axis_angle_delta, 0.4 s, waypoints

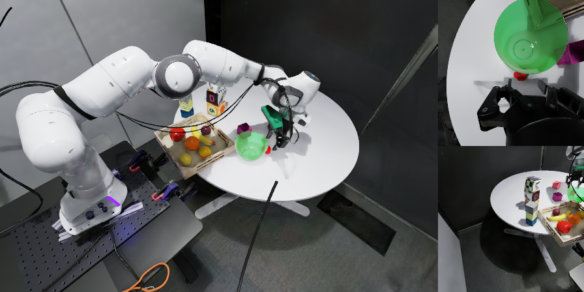R 671 -245 57, -21 14 -97, 50 87 2, 73. Camera 55 -542 758, 46 48 -75, 73 -69 0

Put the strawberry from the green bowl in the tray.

position: -0.1 -0.7 -0.2; rotation: -0.05 0.04 -1.00 5.9; gripper: 7.3
